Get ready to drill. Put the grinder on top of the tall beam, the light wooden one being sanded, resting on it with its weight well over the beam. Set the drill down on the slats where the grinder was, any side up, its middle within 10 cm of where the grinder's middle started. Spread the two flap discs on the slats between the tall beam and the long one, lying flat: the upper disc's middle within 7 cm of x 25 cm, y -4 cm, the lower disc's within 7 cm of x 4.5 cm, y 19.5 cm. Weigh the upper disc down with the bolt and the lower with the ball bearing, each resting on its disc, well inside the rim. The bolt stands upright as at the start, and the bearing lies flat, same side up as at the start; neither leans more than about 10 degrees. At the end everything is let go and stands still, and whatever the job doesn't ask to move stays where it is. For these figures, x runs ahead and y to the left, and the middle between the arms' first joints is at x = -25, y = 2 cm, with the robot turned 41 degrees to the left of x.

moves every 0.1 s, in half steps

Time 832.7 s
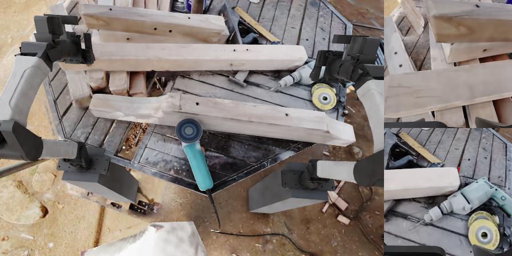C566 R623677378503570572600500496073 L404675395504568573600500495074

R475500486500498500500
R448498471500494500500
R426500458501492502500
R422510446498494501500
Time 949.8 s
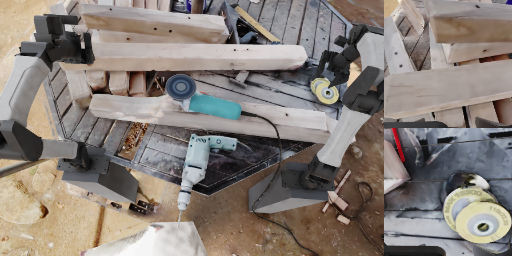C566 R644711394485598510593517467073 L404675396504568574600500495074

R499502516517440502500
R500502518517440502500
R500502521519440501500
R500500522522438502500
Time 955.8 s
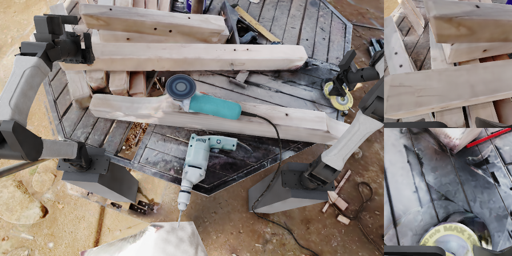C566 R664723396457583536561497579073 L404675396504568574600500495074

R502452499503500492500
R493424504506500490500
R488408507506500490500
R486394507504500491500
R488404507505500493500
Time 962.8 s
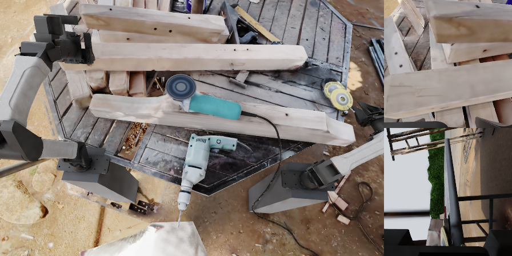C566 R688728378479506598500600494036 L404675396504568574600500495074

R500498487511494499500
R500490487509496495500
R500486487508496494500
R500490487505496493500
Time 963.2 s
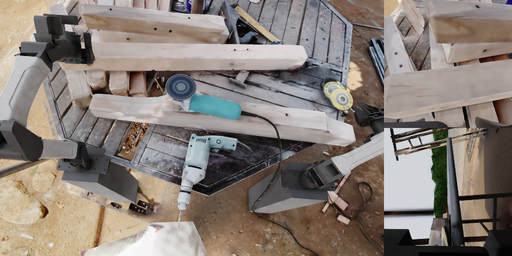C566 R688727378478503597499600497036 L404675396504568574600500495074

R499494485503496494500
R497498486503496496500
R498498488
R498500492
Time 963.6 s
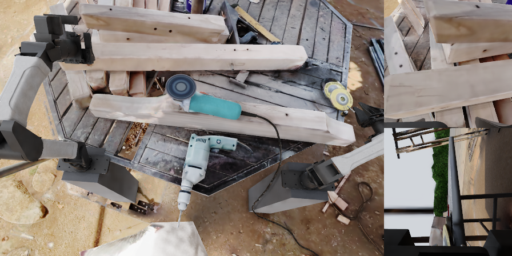C566 R689727376477502597501600498036 L404675396504568574600500495074

R496502497
R497502499
R497504499
R498504501
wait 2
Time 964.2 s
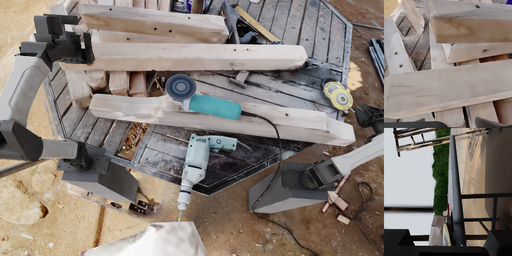C566 R688727376476502597502600499036 L404675396504568574600500495074

hold
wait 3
R488502511500496500494
R479502520500492500494
R477502521500492500500
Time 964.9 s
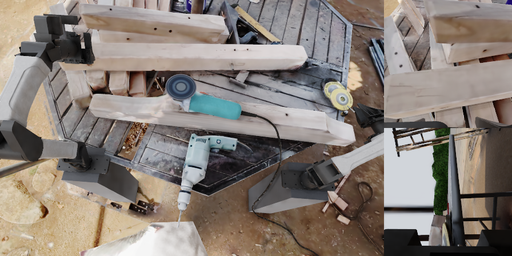C566 R688727377475502597501600498028 L404675396504568574600500495074

R477502525500490500500
R479500525501492497500
R483500523501492497500
R489498522501494497500
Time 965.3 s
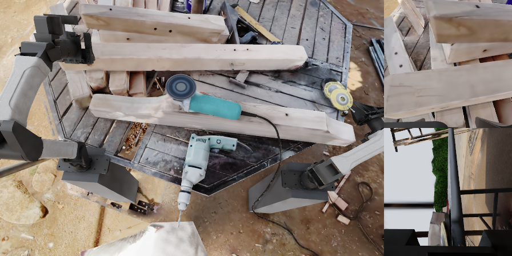C566 R684728379472502596500600498029 L404675396504568574600500495074

R491498523
R491498523501496497500
R491498525
R495498521
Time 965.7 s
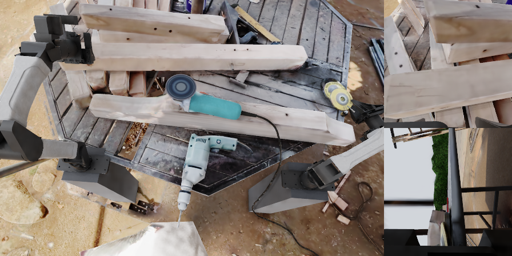C566 R682728381469502595501600499029 L404675396504568574600500495074

R500498518
R505498513
R507498512
R504498512
R504498512
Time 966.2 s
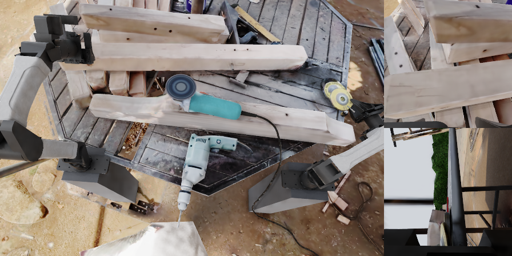C566 R682728382468502595501600499029 L404675396504568574600500495074

R503498510
R502498508
R502500504
hold
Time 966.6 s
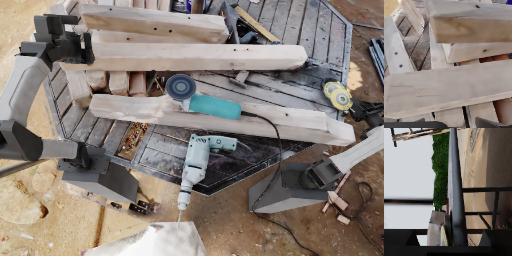C566 R682727383469502595502600499029 L404675396504568574600500495074

hold
hold
R500500500499498503484
R500500500499498503484
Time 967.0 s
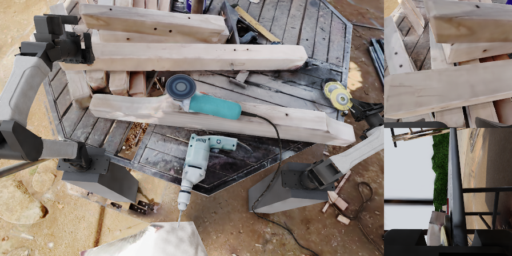C566 R682727383469502595502600499013 L404675396504568574600500495074

R500500500499498503493
R497502499499498503506
R496504497
hold
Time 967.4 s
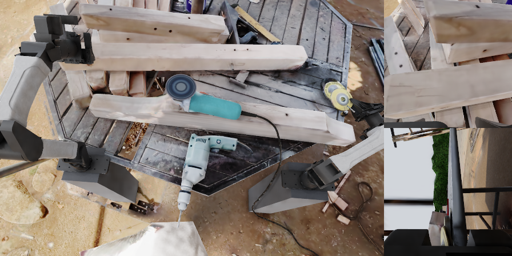C566 R683727383469502595502600499014 L404675396504568574600500495074

hold
hold
hold
R504498507
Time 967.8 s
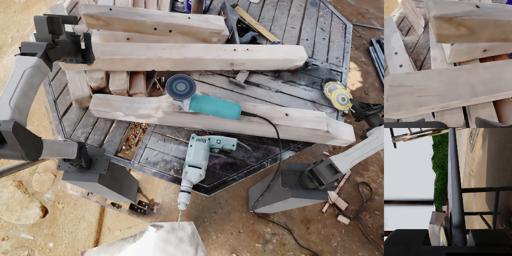C566 R683728383469502595501600499014 L404675396504568574600500495074

R507498514
R511498521
R511498526
R509500518
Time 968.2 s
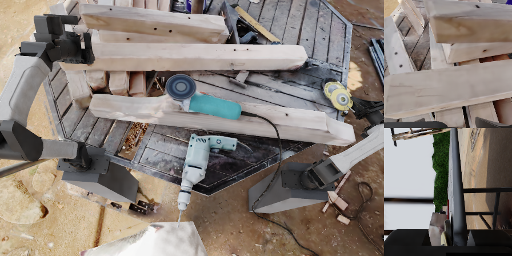C566 R684727386467501594502600500014 L404675396504568574600500495074

R509502518
R510504515
R511502517
R512502519
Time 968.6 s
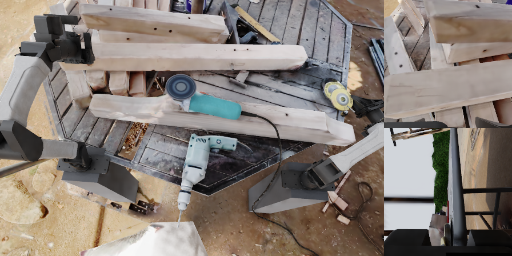C566 R685727388467501594502600499014 L404675396504568574600500495074

R512500519
R513502520
R510502515
R507502510
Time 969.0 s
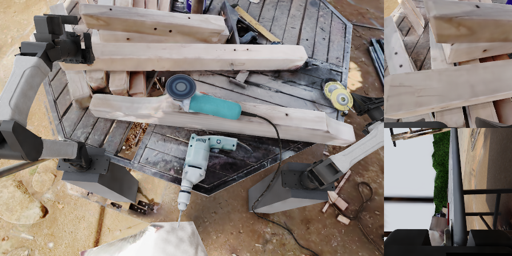C566 R686727390467501594502600499014 L404675396504568574600500495074

R505502504
R505502504
R505502504
R504502503
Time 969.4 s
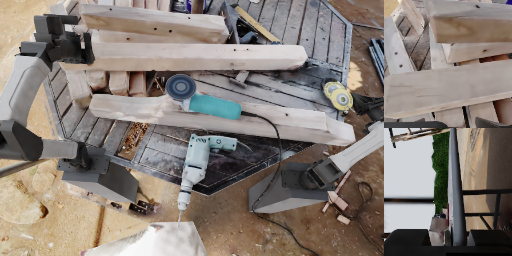C566 R686727391467501594501600499014 L404675396504568574600500495074

hold
hold
hold
R500500500500500500518
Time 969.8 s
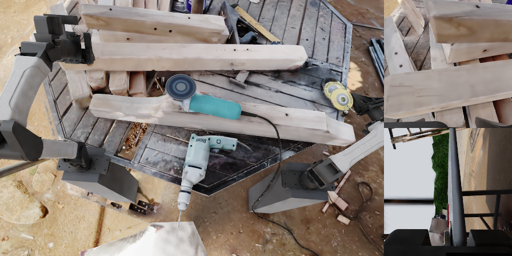C566 R687727391468502595501600499018 L404675396504568574600500495074

R500500500500500500518
R500500500500500500510
hold
hold
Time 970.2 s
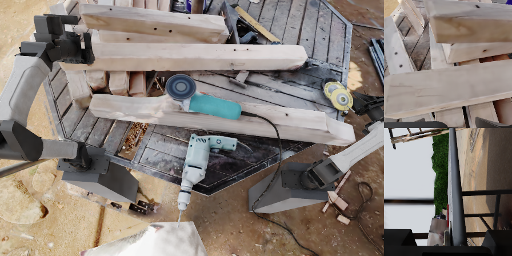C566 R687727391468502595501600499033 L404675396504568574600500495074

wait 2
R493500488
R490500476
R488500473
R482498471
R488492468
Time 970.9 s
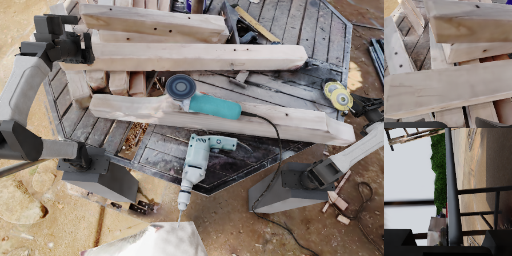C566 R684730389468503595497600496033 L404675396504568574600500495074

R491486466504500491500
R495480469506500490500
R493476470507498487500
R490472472508498485500
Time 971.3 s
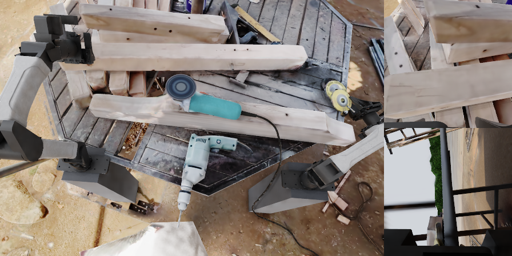C566 R684731387470503595494600494033 L404675396504568574600500495074

R487470471508496485500
R489470474510496484500
R492468480510496484500
R493468483510496484500
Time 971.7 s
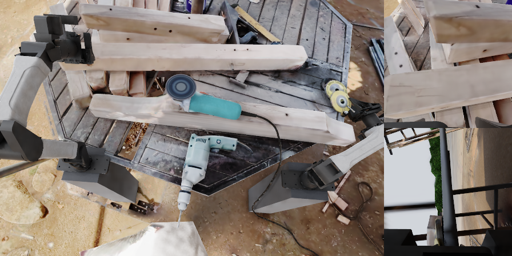C566 R683731385470504595494600494033 L404675396504568574600500495074

R493470483510494484500
R496468484510494484500
R496468484510496484500
R497472486509496486500
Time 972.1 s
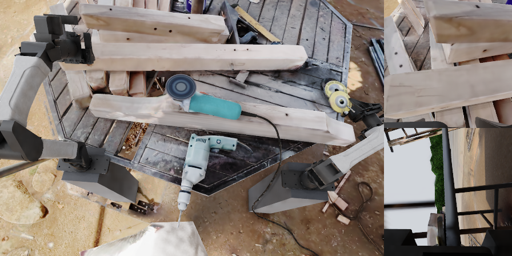C566 R682730384469503595496600496033 L404675396504568574600500495074

R500478491507498487500
R504486498504498491500
R503492501
hold
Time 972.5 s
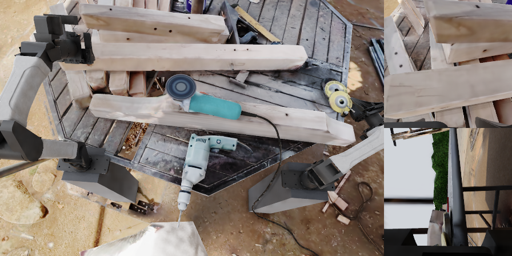C566 R682727383467502595502600499033 L404675396504568574600500495074

hold
R501502502499502503495
R501502502499502503495
R503502501499502503492
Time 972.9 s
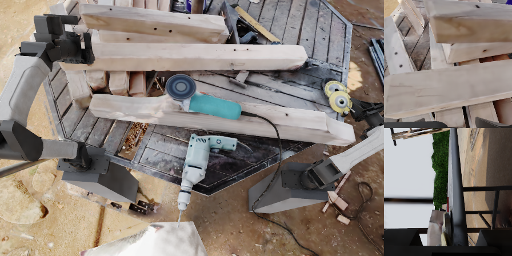C566 R682727383467502595502600499025 L404675396504568574600500495074

R501502502499502503492
R501502502499502503495
R501502502499502503493
R501502502499502503492
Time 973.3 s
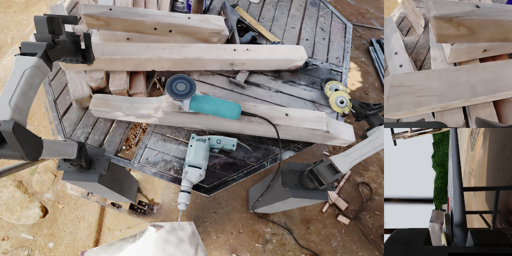C566 R682727383467501595502600499009 L404675396504568574600500495074

R501504502499502503495
R500506500498502501495
R500506500498500501495
R500508500
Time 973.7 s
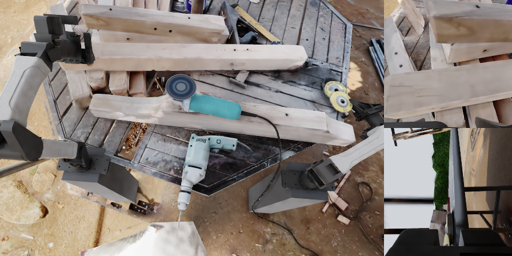C566 R682726383468501595502600499003 L404675396504568574600500495074

R500508500
R500508500
R500508500498500501506
R500508500
R500508500
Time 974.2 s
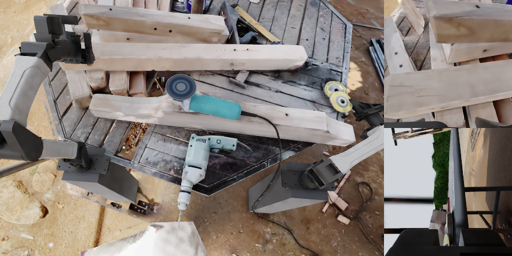C566 R682726383468501595503600500003 L404675396504568574600500495074

R500506500
R499506498
R500506500
R498506501
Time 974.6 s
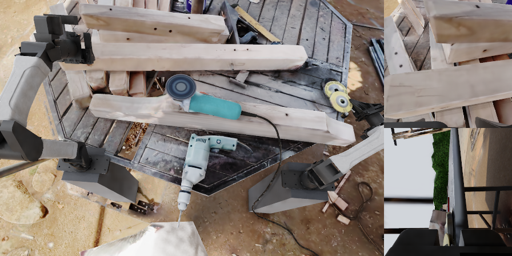C566 R682726383467501595503600499003 L404675396504568574600500495074

R500506500
R499506498
R498506501
R498506501
R499506498
R499506498
R502496504500500500500
R502486508502500499500
R505478513503500496500
R507468521503500494500
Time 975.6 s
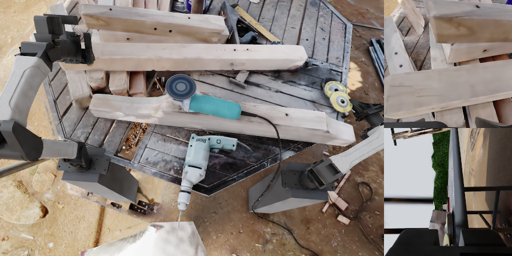C566 R682726383467502595502600499003 L404675396504568574600500495074

R508460528504500491500
R511454535508502489500
R510456533508502489500
R509460527508502489500
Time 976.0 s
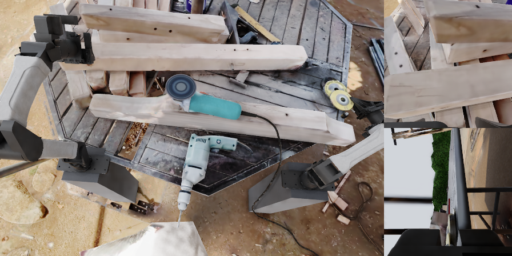C566 R683725385467502595504600499001 L404675396504568574600500495074

R508464519507502492506
R507464517505502493500
R507464517505502493500
R507464517507502492500
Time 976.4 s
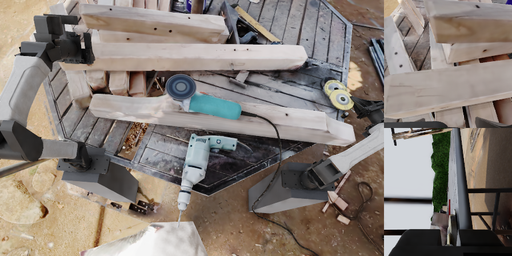C566 R683724386468502595504600499000 L404675396504568574600500495074

R505468513507500492500
R505476509506500495500
R502480504504500495500
R502484499504498495500
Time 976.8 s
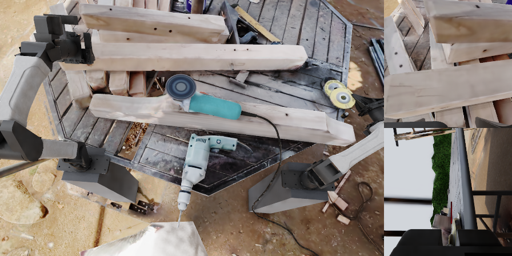C566 R684722388469501595506600500000 L404675396504568574600500495074

R500488500
R499492498
R499496498
hold
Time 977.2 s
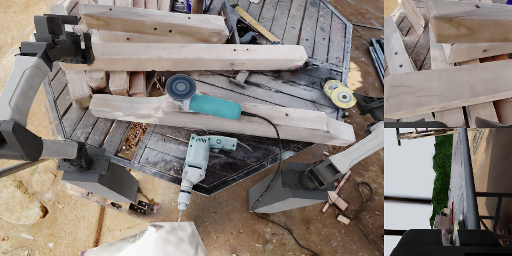C566 R684721388469501595508600502000 L404675396504568574600500495074

hold
hold
R496502497
R496502497
R496502497
R496502497
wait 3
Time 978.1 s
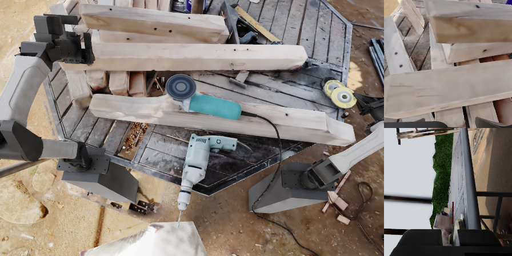C566 R684720388468500595508600502000 L404675396504568574600500495074

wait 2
R499492503502502499490
R499482507503502496500
R498472513503500494500
R497466515505502493500
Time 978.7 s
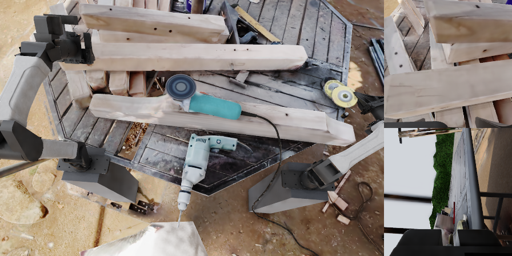C566 R684719388468500595509600503000 L404675396504568574600500495074

R498474513503502494500
R498488510
R501500506
R502504504
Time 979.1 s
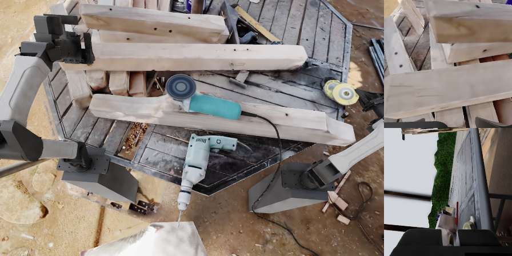C566 R683715389467499594512599505000 L404675396504568574600500495074

R502504504
R502504504
R502504504
R502504504
R502504504
R501504502
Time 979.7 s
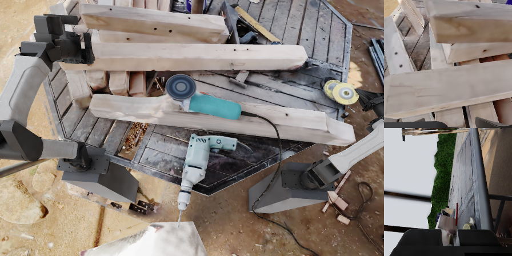C566 R684715390468499595513599505000 L404675396504568574600500495074

R500504500
R499504498
R497504499
R497504499
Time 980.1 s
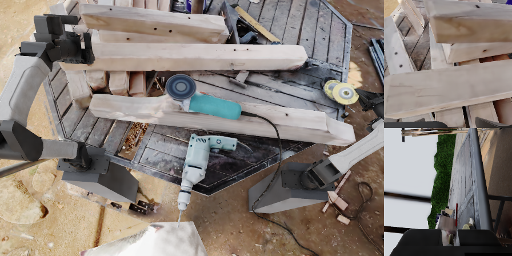C566 R684715390468499595512599505000 L404675396504568574600500495074

hold
hold
hold
R489494506501498493500
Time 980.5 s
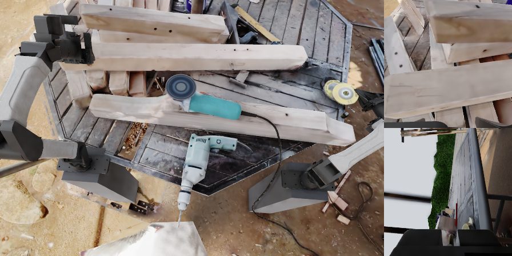C566 R684716390468499595512599504000 L404675396504568574600500495074

R481486512501498484500
R474478518500498475500
R472472524501498468500
R475476525501498463500
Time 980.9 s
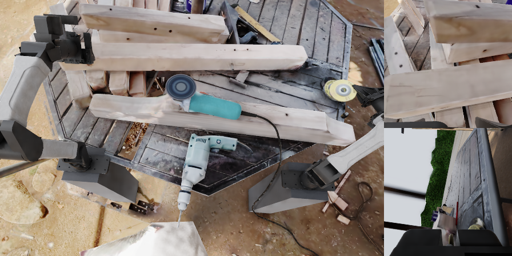C566 R679710393467502594524597506000 L404675396504568574600500495074

R475486522499500464500
R474496520498500467500
R474500518497500468500
R474500518497500468500
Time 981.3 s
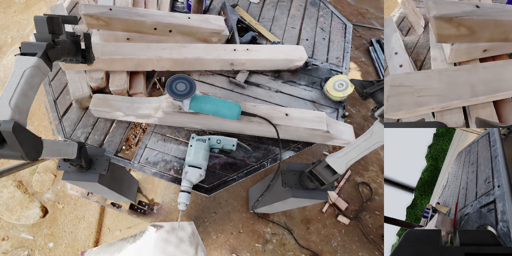C566 R675707396467507594539592507000 L404675396504568574600500495074

R474496518496500466500
R474496516498500465500
R476496515498500465500
R476500515496500466500
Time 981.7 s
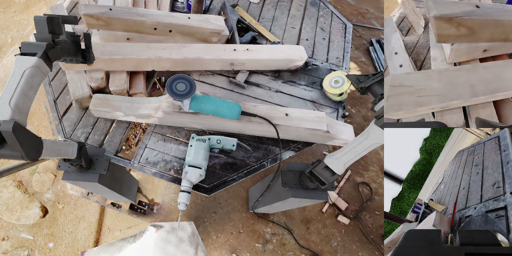C566 R669703400468514594557582507000 L404675396504568574600500495074

R476502515496502466500
R475502513496502466500
R477500512498502465500
R480500513497502463500
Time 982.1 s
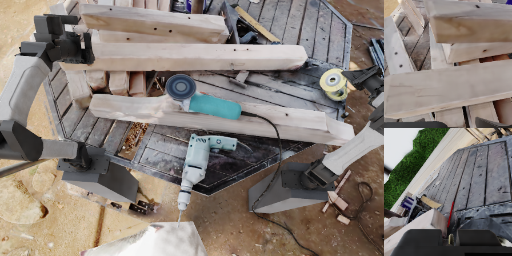C566 R664701402470520593570571507000 L404675396504568574600500495074

R481500512497502463500
R480502513497502463500
R481502512497502463500
R481504512495502464500
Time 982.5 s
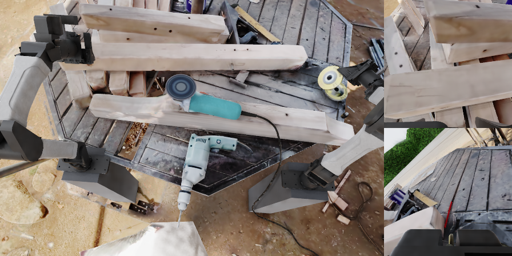C566 R659699405474526593582557506000 L404675396504568574600500495074

R483502511497502463500
R483502511497502463500
R483500511497502463500
R484500513497502463500
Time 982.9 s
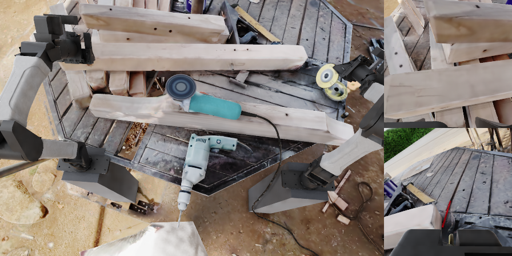C566 R654698407479532592590542506000 L404675396504568574600500495074

R486500512497504463500
R495502507498504474500
R497504506499504476500
R501504506498504479500
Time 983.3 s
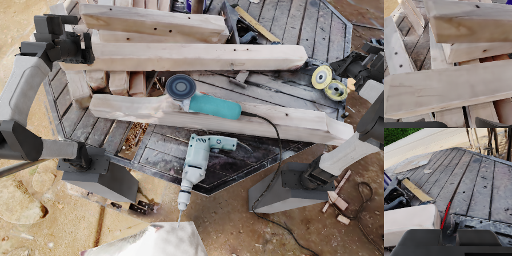C566 R651696409484534592595529506000 L404675396504568574600500495074

R497506506497502477500
R496510505495502482500
R500500500500500500500
R500500500500500500500
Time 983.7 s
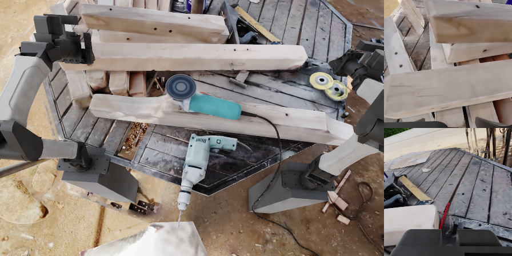C566 R649695410486536592597522506000 L404675396504568574600500495074

hold
hold
R502504499
R504506500
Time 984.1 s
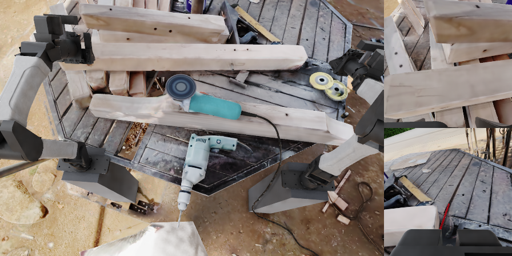C566 R649694410486535593597522506000 L404675396504568574600500495074

R502508499
R502508504
R507510510493504504500
R516514518488510507500
R526518532481516510500
R539520545475524513500
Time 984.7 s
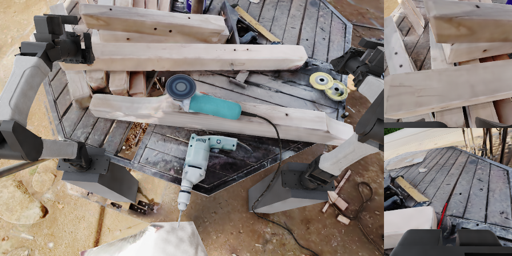C566 R652694411489539592597524502000 L404675396504568574600500495074

R545534551468530517500
R543550547459536521500
R542560541453540522500
R543568534448544521500
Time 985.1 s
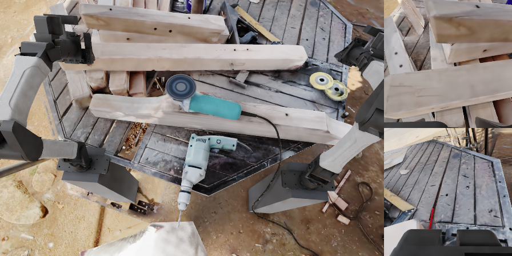C566 R659696420500551586594529483000 L404675396504568574600500495074

R540572524446548517500
R539574514445550515500
R535578502443550512500
R532580492442550510500
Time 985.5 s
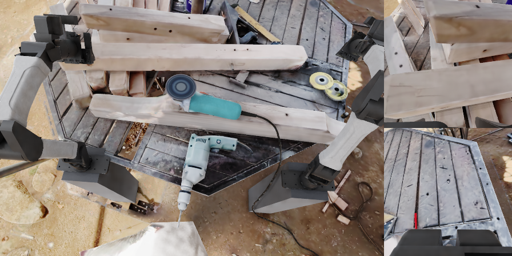C566 R664700425513568572586528458000 L404675396504568574600500495074

R531578482443550507500
R525576471446548504500
R520570465448544500500
R515564460452540498500
